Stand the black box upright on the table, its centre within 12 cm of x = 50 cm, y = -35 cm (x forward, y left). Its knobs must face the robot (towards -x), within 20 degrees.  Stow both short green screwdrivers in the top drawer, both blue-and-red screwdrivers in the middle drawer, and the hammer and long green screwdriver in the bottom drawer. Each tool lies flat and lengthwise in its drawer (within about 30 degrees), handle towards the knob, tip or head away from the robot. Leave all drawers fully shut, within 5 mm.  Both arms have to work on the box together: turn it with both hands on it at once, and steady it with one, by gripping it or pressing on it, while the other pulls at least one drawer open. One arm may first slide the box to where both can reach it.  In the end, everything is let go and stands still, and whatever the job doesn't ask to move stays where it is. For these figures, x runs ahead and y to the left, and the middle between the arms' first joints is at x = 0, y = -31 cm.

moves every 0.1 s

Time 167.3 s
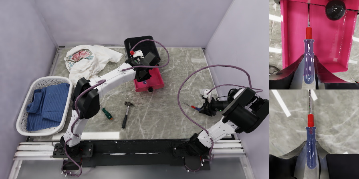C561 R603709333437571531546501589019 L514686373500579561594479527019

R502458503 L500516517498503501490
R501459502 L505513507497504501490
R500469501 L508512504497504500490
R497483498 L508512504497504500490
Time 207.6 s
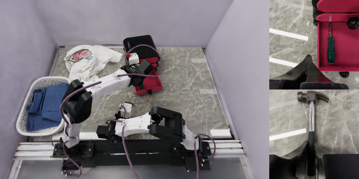C561 R492713320517555582598498480016 L498685371479565573597504525000

R501500500500500500485
R501500500500500500485
R501500500500500500485
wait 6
R500498500 L494488493
R500495500 L487477486
R500494499 L484471483
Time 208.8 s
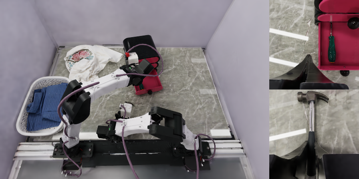C561 R492713320517554582598498481016 L496682369479565573597503525000

R500487499 L478471476
R500480499 L473478471
R500476499 L472489470498500502500
R499462500 L473501471497500503500
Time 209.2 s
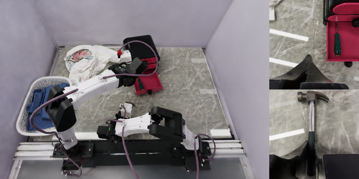C561 R494713320519554582598495481016 L488672362480564574597502525000

R496447500 L477509473
R492443501500500504490 L482515477
R506448498499497505490 L491513484
R524461494498495504490 L501507493
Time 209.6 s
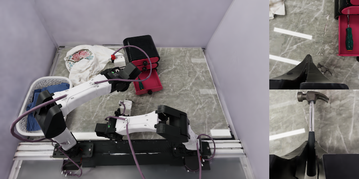C561 R495703319518555582598496481016 L481674356478565572597505525000

R539473491497493502490 L506505497
R539477498496492503490 L506505497
R531478507496491505490 L506505497
R527479513496490506490 L506506497
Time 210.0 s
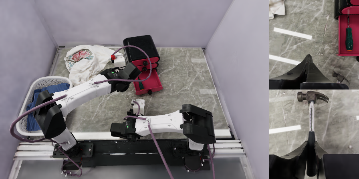C561 R509699317514558580599493488016 L481674356478565572597505525000

R524478523496490506490 L506505498
R520478529497490506490 L505504499
R515478532497489506490 L503503500
R511479536497488505490 L501503501
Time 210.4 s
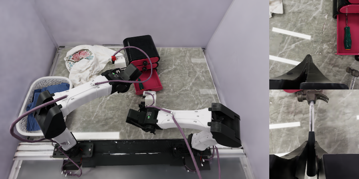C561 R522695324509562578600493493016 L482674356479565573597504525000

R508479539497487505490 L501503500
R506479541497486505490 L500502500
R503479543498485505490
R500478544499484505490
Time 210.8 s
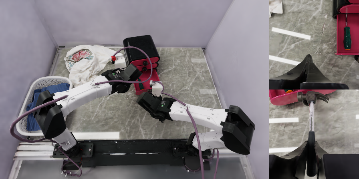C561 R531693336505568573600492500016 L482674356479565573597503525000

R498477546499484506490
R496477548500484507490
R493476549501484508490
R489475547502484508490
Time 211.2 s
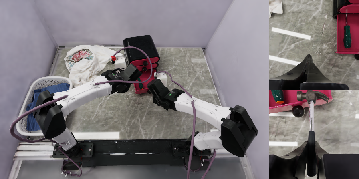C561 R538693347500574568599492509016 L482674356479565573597503525000

R483475544504485508490
R480476541505487508490
R480478537506489509490
R481478535507491509490
